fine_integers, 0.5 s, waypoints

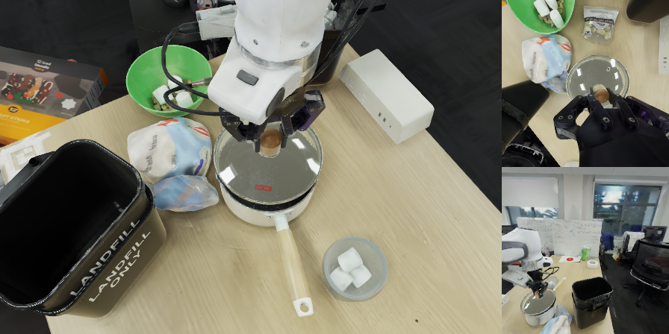R 574 -118 138, 0 0 -100, 7 100 0, 37. Camera 848 -225 632, -43 12 -89, 27 96 0
57434,-11806,13820,-1090,-31373,25,3656

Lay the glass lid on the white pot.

58160,-11947,13680,-1088,-31412,41,4
